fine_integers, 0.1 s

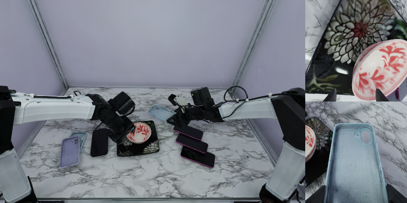R 373 -108 103, 45 66 -61, 82 -57 -1, 75. L 266 99 86, 24 -27 -93, 62 -69 37, 50. Camera -175 0 652, 77 -1 -64, 0 -100 2
37317,-10838,10314,-22091,-11547,-10865,7492,26594,9877,8569,26020,9945,1887,5007

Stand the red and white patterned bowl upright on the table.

37307,-10838,10309,-22103,-11535,-10851,5474,27430,8959,6095,25991,9887,1756,5028
